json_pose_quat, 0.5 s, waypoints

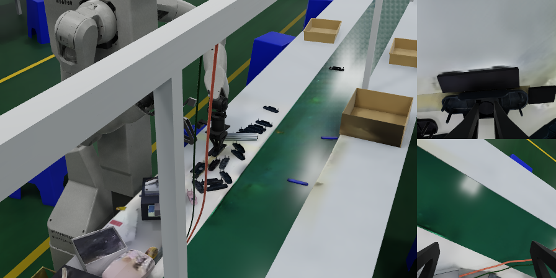R 453 -244 318, 79 1 -61, 32 -86 40, 89. L 341 201 26, 1 0 -100, 9 100 0, 15. Camera 1150 -1560 1169, -38 78 -49, 90 44 0
{"right": {"position": [0.453, -0.244, 0.318], "rotation": [0.113, 0.865, 0.242, 0.425], "gripper": 0.089}, "left": {"position": [0.341, 0.201, 0.026], "rotation": [0.003, 0.046, 0.999, 0.000], "gripper": 0.015}}

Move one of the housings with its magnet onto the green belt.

{"left": {"position": [0.341, 0.200, 0.024], "rotation": [0.004, 0.046, 0.999, -0.001], "gripper": 0.030}}
